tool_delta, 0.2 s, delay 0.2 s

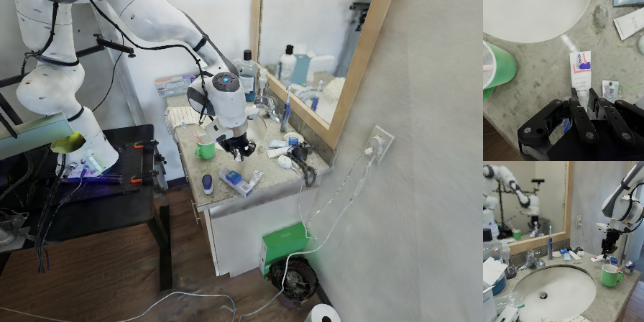R -4 582 633, 9 97 24, 95 -1 -32, 23. Camera 658, 0 69 72, 100 -1 0

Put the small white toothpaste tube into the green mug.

R519471443496459491477
